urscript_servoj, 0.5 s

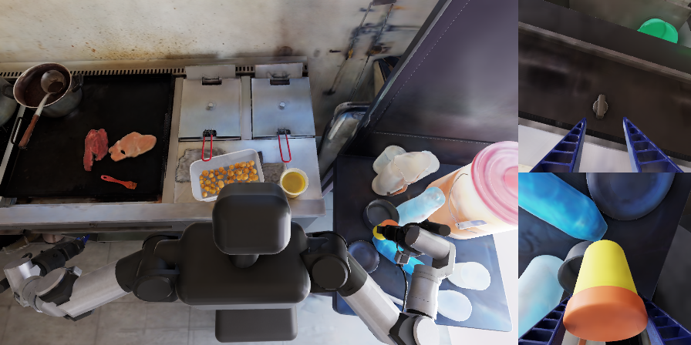R joints 51 -49 -46 -111 -80 66 70, 118 -562 169, 24 -3 -97, 13 99 0, 74. L joints 32 72 1 -41 156 60 -10, 121 688 128, 53 -7 -85, -21 95 -21, 45. Camera -39 -37 1279, 35 -1 -94, -3 -100 0
servoj([0.8822, -0.8617, -0.8015, -1.9317, -1.3956, 1.1601, 1.2233]) # right
rq_move(73) # right
servoj([0.5581, 1.2562, 0.0225, -0.7106, 2.7225, 1.0412, -0.1753]) # left
rq_move(144) # left

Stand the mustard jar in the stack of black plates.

servoj([0.7221, -1.0054, -0.7268, -1.8158, -1.3373, 1.1674, 1.4279]) # right
rq_move(173) # right
